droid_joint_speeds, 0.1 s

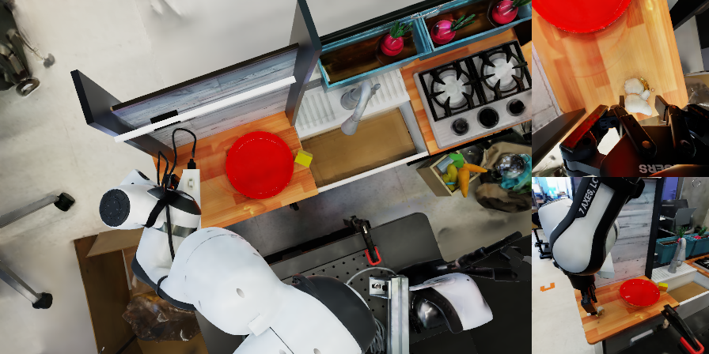R joints 15 60 15 -94 -35 141 -22, 541 281 155, -4 -17 -98, -97 25 0, 51. Camera 494 77 1248, 4 -2 -100, -30 -95 0

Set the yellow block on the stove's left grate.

[-0.22, -0.56, -0.22, -0.94, -0.16, 0.68, 0.21, 0.42]
